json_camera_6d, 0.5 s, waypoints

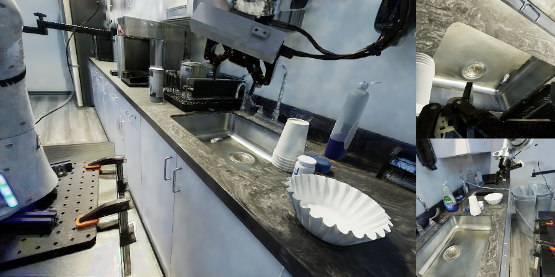R 57 -120 462, -10 56 82, -87 -45 21, 87. Camera 300, 11 -91 -40
{"arm": {"position": [0.057, -0.120, 0.462], "rotation": [-0.487, 0.693, -0.531, -0.868, -0.452, 0.206], "gripper": 0.087}}

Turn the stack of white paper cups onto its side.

{"arm": {"position": [0.233, -0.061, 0.511], "rotation": [0.074, 0.896, -0.438, -0.956, -0.062, -0.287], "gripper": 0.087}}
